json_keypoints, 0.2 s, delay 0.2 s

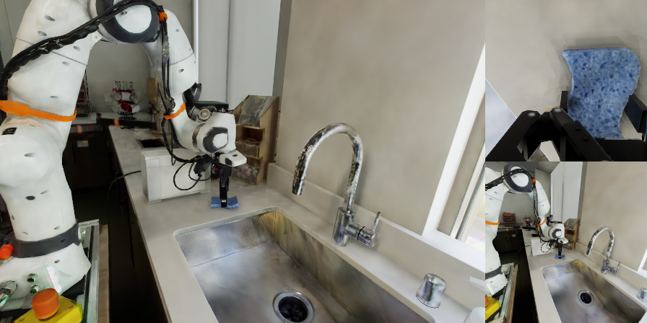R 512 151 17, 5 0 -100, 45 89 2, 61. Camera 157 -631 460, 45 84 -31, 89 -46 5
{"arm": {"points": [506.1, 151.2, 136.5, 493.7, 115.1, 15.8, 530.0, 186.9, 17.5]}}

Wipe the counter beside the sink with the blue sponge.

{"arm": {"points": [427.4, 144.1, 124.6, 417.5, 125.7, 4.6, 436.4, 162.3, 4.5]}}
